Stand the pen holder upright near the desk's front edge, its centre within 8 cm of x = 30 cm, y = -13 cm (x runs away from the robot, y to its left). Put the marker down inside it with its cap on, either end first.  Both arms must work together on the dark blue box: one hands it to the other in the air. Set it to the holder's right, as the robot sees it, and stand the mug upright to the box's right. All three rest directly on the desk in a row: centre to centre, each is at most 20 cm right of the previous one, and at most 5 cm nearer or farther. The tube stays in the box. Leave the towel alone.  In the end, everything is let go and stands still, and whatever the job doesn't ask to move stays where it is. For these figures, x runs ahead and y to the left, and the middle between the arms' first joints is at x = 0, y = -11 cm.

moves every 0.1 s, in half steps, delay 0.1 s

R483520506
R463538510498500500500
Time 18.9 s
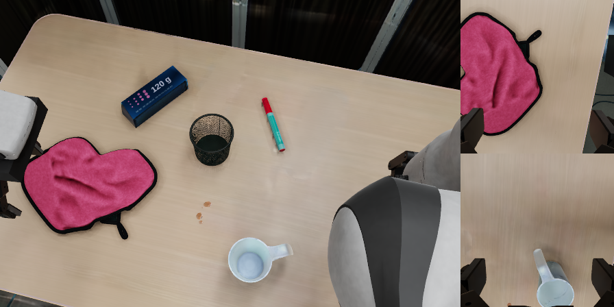C565 R554630283499600504485504401085e539549163 L430632299500600499489499401085e415549181

R430574519496500501488
R404606527494502501488
R388628530492502500483
R384636531490502500491
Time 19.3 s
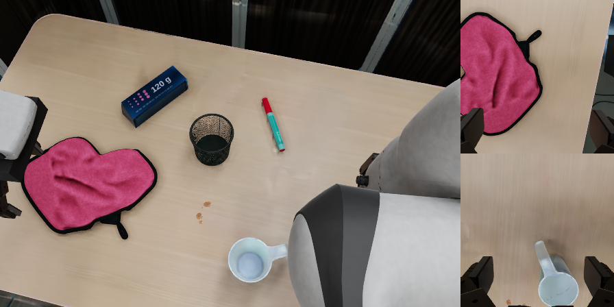C565 R545638286500600504486504401073e539547167 L430632299500600499489499401085e415549181

R384636531490502502484
R386634533490502502492
R393628533490504502486
R397622533490504502493
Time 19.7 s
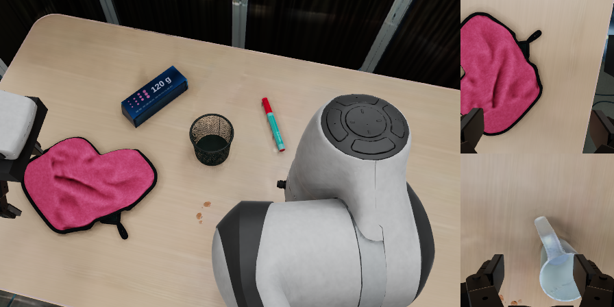C565 R529656290501600500487501401055e539542182 L430632299500600499489499401085e415549181

R416598528491504504493
R432576525493504504500
R457546520495504503500
R475526516497504503500
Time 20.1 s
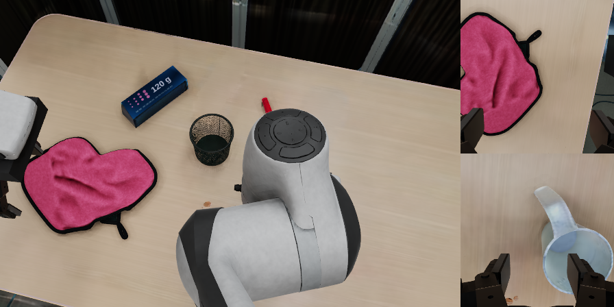C565 R517670292501600497487497401047e538541198 L430632299500600499489499401085e415549181

R486512511
R490508508
R491506504
R493508504
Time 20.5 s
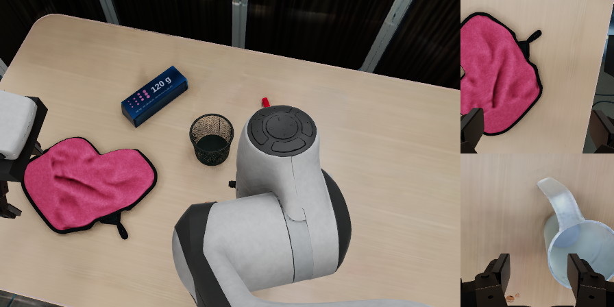C565 R516671294500600496486496401047e538541202 L430632299500600499489499401085e415549181

R492508502
R494508501
R496504501
hold
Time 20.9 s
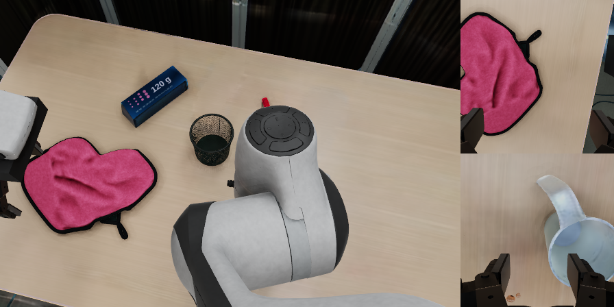C565 R515672294500600496485496401047e538541203 L430632299500600499489499401085e415549181

hold
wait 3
R495522485
R488544472
R490572472
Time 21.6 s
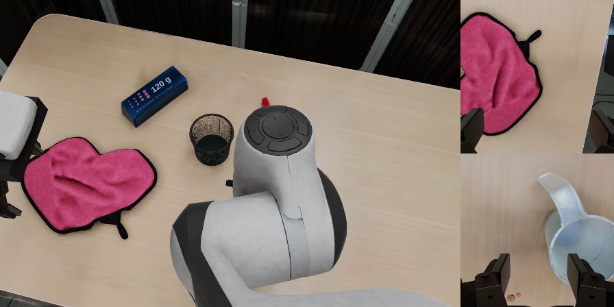C565 R514673294500600496485496401047e538541204 L430632299500600499489499401085e415549181

R494592475
R501584484
R504568491
R505542495
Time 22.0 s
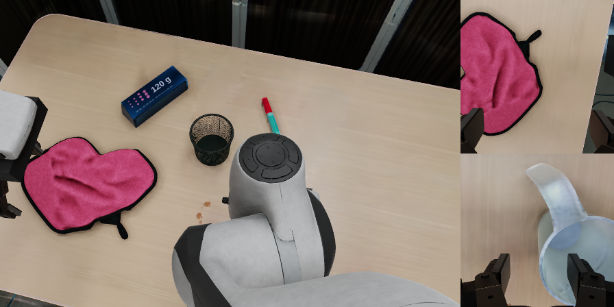C565 R512685291498600496484495401047e537542212 L430632299500600499489499401085e415549181

R506522499
R508510500502498498460
R508502500502498498460
R510502500502498498460
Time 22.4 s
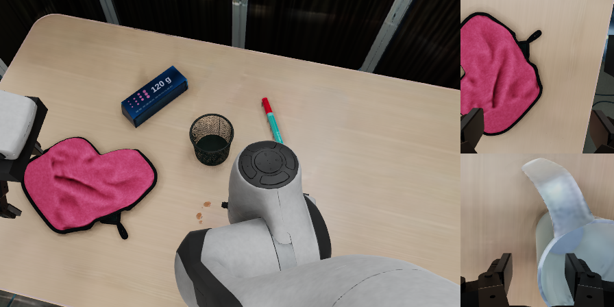C565 R512688291498600495484495401039e537542216 L430632299500600499489499401085e415549181

R510504500502498498465
R510502500502498498473
R508502498500498498482
R507486496500500498491
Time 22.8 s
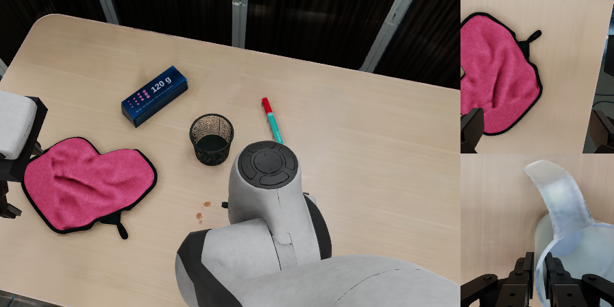C565 R512687291499600496485496401007e537542216 L430632299500600499489499401085e415549181

R507472496500500498494
R507436496500500498494
R505402495500500498494
R505410495
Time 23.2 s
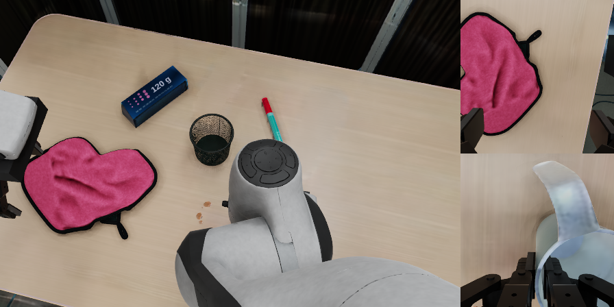C565 R513685291499600496485496401006e537542214 L430632299500600499489499401085e415549181

R503430493
R501458487
R499478484
R499488484
